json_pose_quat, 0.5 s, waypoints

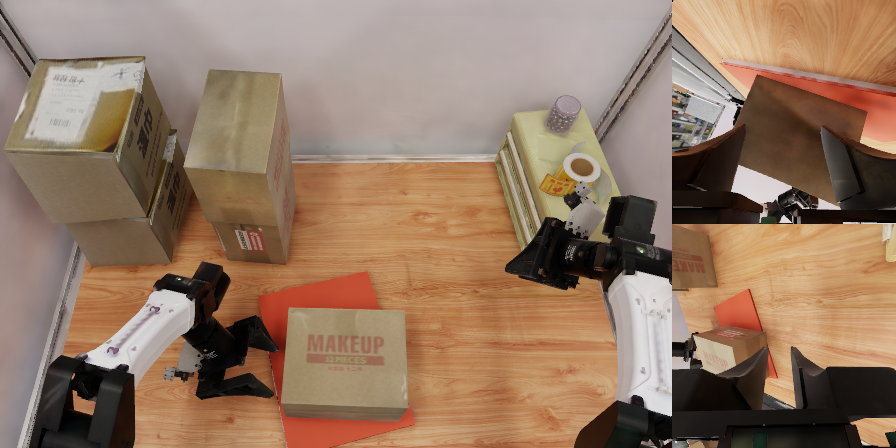R 375 -314 201, 51 45 -73, -7 -82 -56, 28. L 227 127 79, -32 -45 -83, 94 -2 -35, 87. Camera -6 -5 1027, 49 1 -87, 0 -100 -1
{"right": {"position": [0.375, -0.314, 0.201], "rotation": [0.275, -0.923, 0.109, -0.246], "gripper": 0.028}, "left": {"position": [0.227, 0.127, 0.079], "rotation": [0.039, 0.654, 0.699, -0.286], "gripper": 0.087}}

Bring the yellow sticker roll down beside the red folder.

{"right": {"position": [0.492, -0.455, 0.292], "rotation": [0.053, -0.898, -0.009, -0.438], "gripper": 0.035}, "left": {"position": [0.228, 0.127, 0.079], "rotation": [0.041, 0.656, 0.698, -0.285], "gripper": 0.088}}
